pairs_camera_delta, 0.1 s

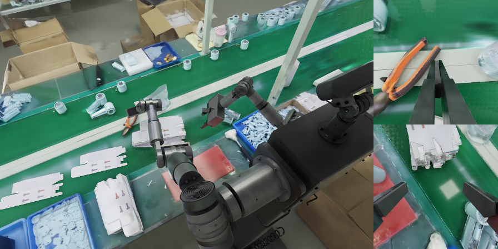R 90 -23 1254, -52 44 74, 10 -82 56, 79. L -291 -76 1402, -25 6 97, 90 -34 26, 0. Camera 1137, 0 -60 -80

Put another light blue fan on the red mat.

R: position x=+4 y=-6 z=+2 rotation rx=-0.2 ry=-0.2 rz=-0.5 grip=+1 | L: position x=+0 y=+0 z=+0 rotation rx=+0.0 ry=+0.0 rz=+0.1
